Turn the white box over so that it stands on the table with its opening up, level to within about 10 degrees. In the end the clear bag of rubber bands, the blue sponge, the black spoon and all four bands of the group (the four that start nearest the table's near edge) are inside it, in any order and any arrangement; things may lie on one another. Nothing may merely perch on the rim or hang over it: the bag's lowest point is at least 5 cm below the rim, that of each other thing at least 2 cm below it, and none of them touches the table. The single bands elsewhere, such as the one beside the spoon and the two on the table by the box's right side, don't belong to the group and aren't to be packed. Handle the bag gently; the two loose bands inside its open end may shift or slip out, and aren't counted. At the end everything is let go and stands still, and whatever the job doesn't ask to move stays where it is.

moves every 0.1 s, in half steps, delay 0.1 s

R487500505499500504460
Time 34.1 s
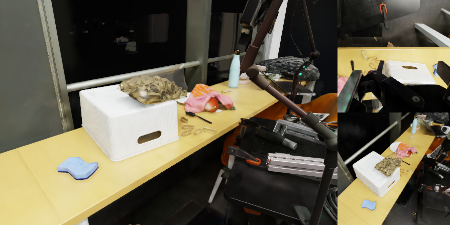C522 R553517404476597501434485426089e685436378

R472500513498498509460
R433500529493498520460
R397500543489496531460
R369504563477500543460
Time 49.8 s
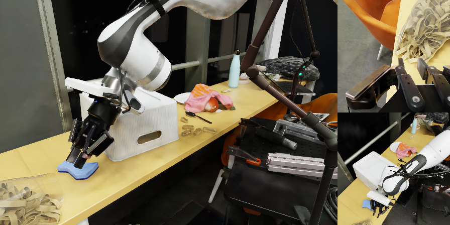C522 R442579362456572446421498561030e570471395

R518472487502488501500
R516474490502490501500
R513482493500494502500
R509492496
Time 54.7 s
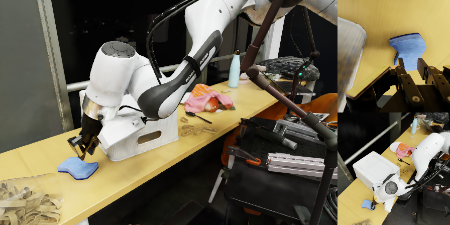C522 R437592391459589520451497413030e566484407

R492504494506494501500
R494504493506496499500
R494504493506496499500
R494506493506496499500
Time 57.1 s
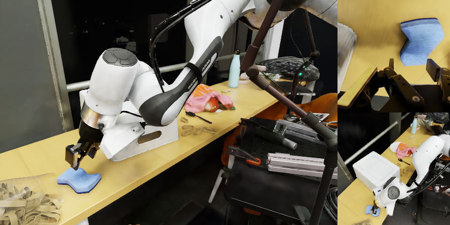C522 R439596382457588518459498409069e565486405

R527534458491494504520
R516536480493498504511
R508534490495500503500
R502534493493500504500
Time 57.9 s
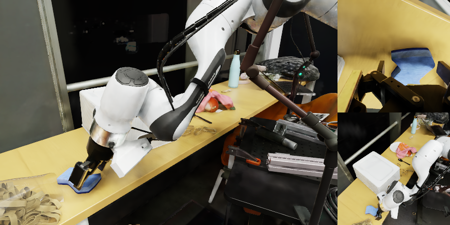C522 R442605378456589515462496408089e564490404

R489504490495502505500
R489500490495502505500
R492500492495502505500
R492502494495502505500
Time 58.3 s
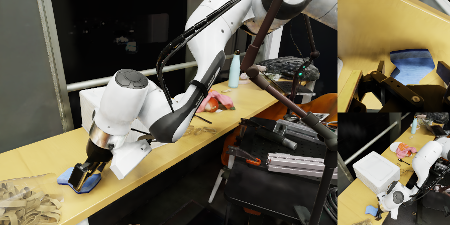C522 R442605377456588514462496408089e564491404

R495502495495500503500
R497502497
hold
hold
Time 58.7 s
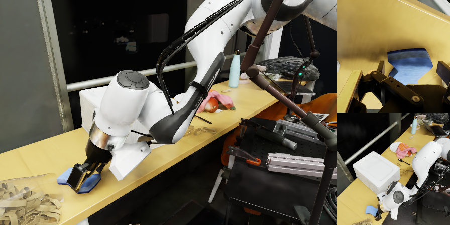C522 R441605376454588513462494408089e564491404

hold
hold
hold
hold
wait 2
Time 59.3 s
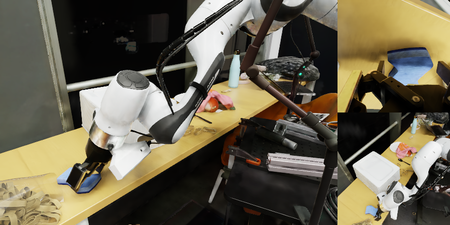C522 R441605377454588513462493408089e564491404

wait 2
R501502498500500500460
R502502500500500500460
R502502500500500500460
R502502500500500500460
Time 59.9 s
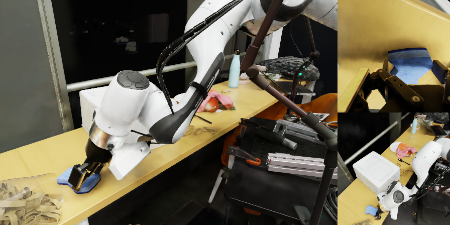C522 R441605377454588513462493408067e564491404

R502500500500500500460
R502502500500500500460
R506490501500500500460
R510480500500498500460
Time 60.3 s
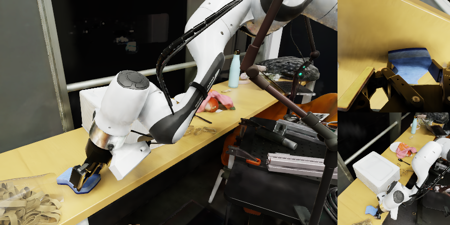C522 R441605376454588513462493408065e564491404

R527470500
R543460500500496498490
R561464504501494498490
R573470505501494498490
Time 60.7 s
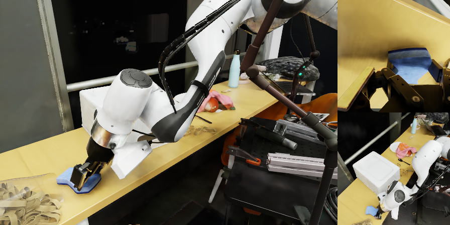C522 R443603375453588510464492407065e565488405

R570488508503494497490
R563504512
R548510513
R536510514504498499490
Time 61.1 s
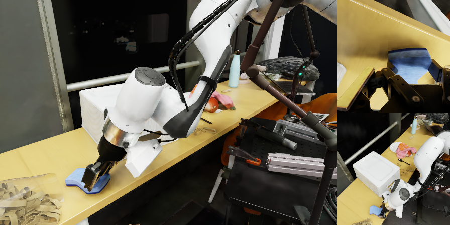C522 R450605375453588508468492406065e566483406

R524500513
R519496512
R519496512
R519494512
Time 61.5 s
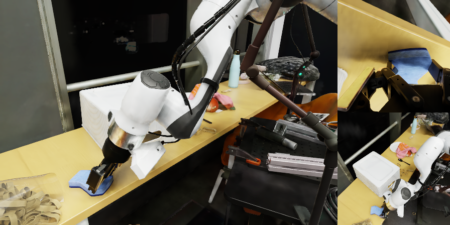C522 R451605375453588508469491405065e566483406

R517494512
R517494512
R515494511
R512496507
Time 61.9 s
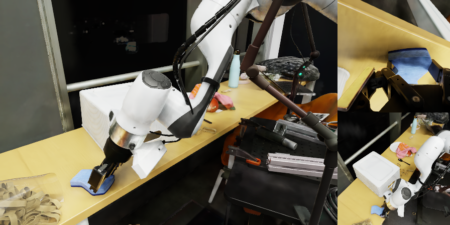C522 R452605376453588509468493405065e566482406

R507496502
hold
hold
R495498497
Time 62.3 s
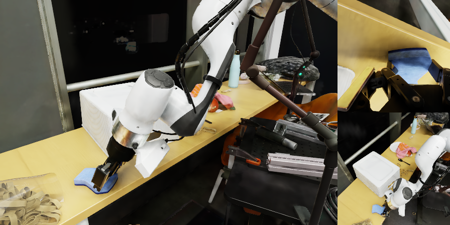C522 R454605376454588510468494406065e567480406

R493498498
R493498498
R493498498
R493498498
R493498498
R494498499
R494500499
R496500499
R496502499
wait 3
R500504498
R500504498500500498522
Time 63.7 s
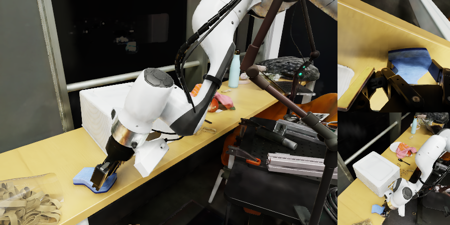C522 R453604376453588510468493406065e567480405

R500502500500500498522
R504492499500500498522
R506484499500500500515
R510462500500500500506
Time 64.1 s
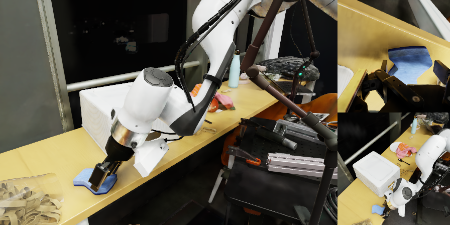C522 R453604375453588509467493406087e567479405

R515438501
R523422509503494497500
R537416516507490494500
R555426532515476486500
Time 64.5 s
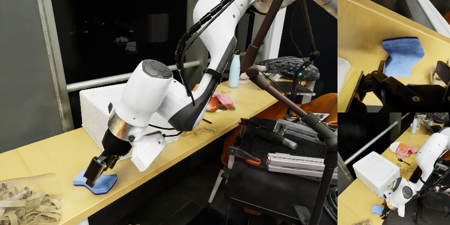C522 R452596374452587508470492405087e569476407

R568436541520464481500
R579452553531442474500
R585462560538424470500
R587474563544412469500
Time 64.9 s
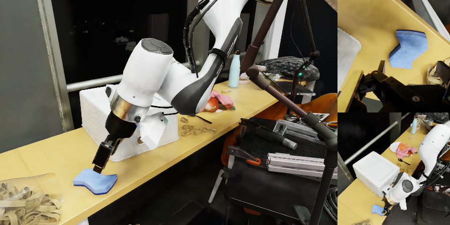C522 R457589380458591509494507400087e572468412

R587482563546406468500
R587488561548404470500
R585490560551402471500
R582492558557404472500
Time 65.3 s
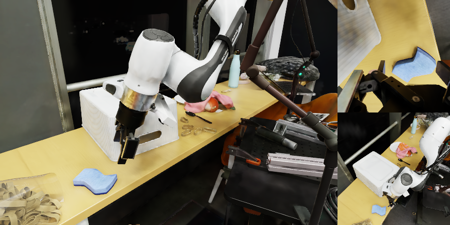C522 R466589388467594512543526413087e576464418

R581492561561406473500
R575494564570412475500
R572494567574416476500
R565494571584422480500
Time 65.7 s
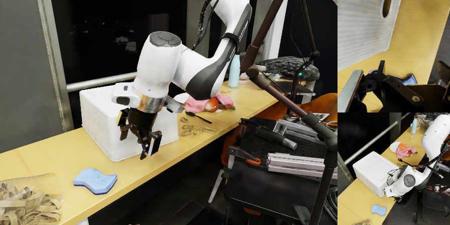C522 R475591397471592527579539453087e578461418

R557492573588426483500
R549490575593432486500
R543488576594434487500
R536486573596438487500
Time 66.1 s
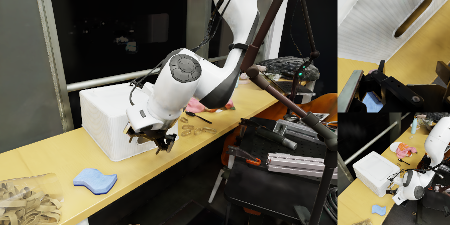C522 R481593407465576554592540503087e577460411

R534486570595440485500
R527486559588446483500
R522492550582450482500
R516498541568460482500
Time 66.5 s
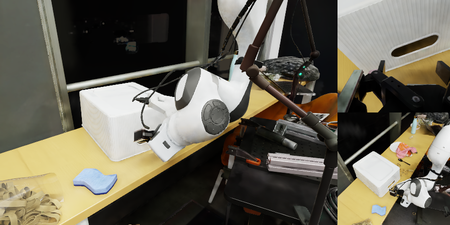C522 R485592416452549573588520544087e575461402

R513500536557468482500
R505500530536480487500
R500500525521486493500
R498498517510492498500
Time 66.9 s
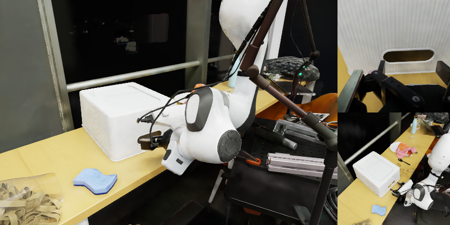C522 R486593421447536577583502556087e573464398

R497496511506494499500
R499496504504494499500
R499498502
hold
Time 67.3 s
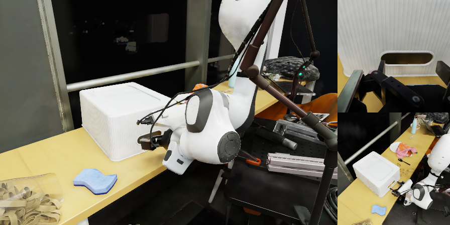C522 R486593422447535577582500557087e573465398

hold
hold
hold
R504500499
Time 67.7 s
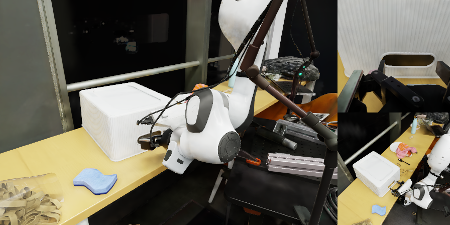C522 R485592423446534577581499558087e573465398

R504500499
hold
hold
hold
hold
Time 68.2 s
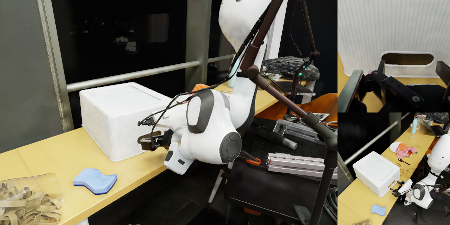C522 R486593422445534576581499558087e573465398

R497504503499500502465
R491510504499500502465
R485514514498500500468
R480520519498500500478
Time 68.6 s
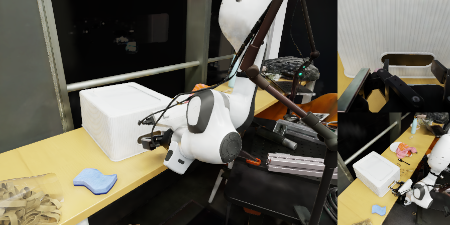C522 R485592423445534576581500559065e573465398

R475524525498500499487
R470530528
R464532529
R462534532
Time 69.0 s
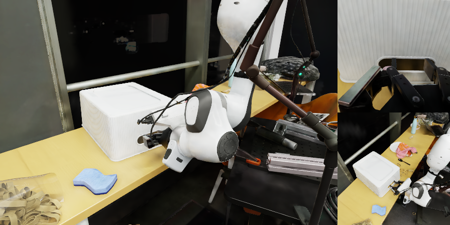C522 R483593427444533576581500559052e572466399

R464530531
R464528531
R470524522
R476522512
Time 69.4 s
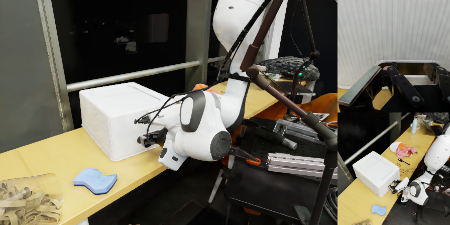C522 R481595431444533576581500559052e571468400

R481518507
R483518504
R484516504
R484516504
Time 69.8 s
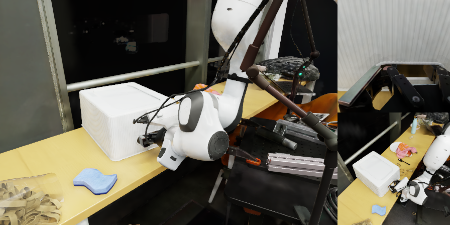C522 R480595431444533576581501559052e571469400

R486516503
R492514502
R496508501
R499504496
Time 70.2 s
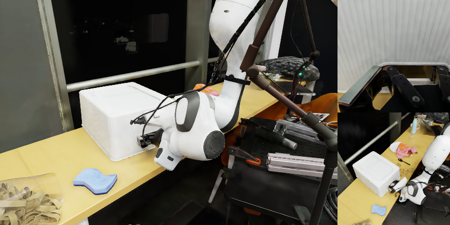C522 R478597432445535576581500558052e570470401

R501500496
R501498496
R502496500
R502496501
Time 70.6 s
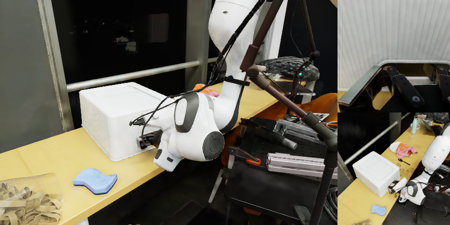C522 R478598432445535576581500559052e570471401

R502496501
R502496501
R502496501
R502496500
R502496500
R499496504500500502537
R496496509500500502537
R497496511500500502535
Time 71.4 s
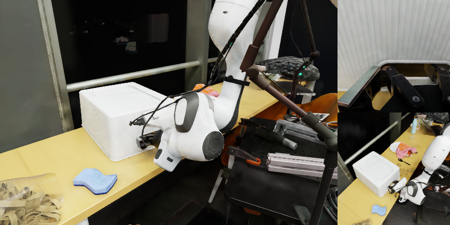C522 R478598432445535576581500559063e570471402

R495496512500500500525
R496496507500500500516
R495496505500500500509
R496482501500500500509
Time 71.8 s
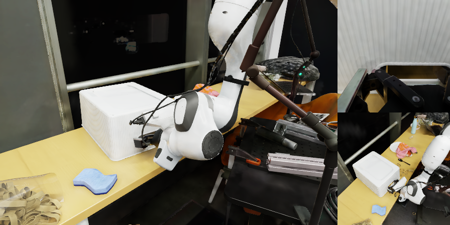C522 R478597433445535576581500558080e571469402

R497468497498500499509
R500438490495500497509
R502410483492500494509
R505380478490502494509
R510358475490502494509
R510340473490504494509
